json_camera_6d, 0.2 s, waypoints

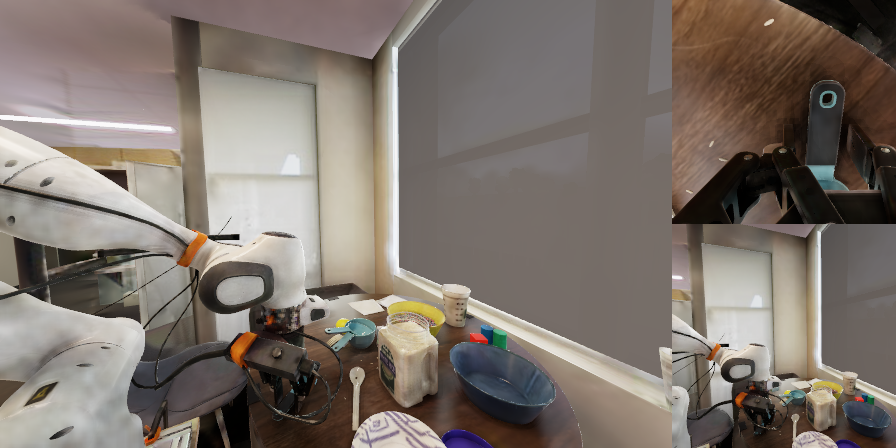R -98 363 435, 3 100 7, -94 0 33, 44. Camera 400, -2 -100 -6
{"arm": {"position": [-0.098, 0.363, 0.435], "rotation": [-0.334, 0.078, -0.939, -0.942, 0.002, 0.335], "gripper": 0.044}}

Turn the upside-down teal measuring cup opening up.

{"arm": {"position": [-0.097, 0.365, 0.436], "rotation": [-0.334, 0.071, -0.940, -0.942, 0.004, 0.335], "gripper": 0.004}}
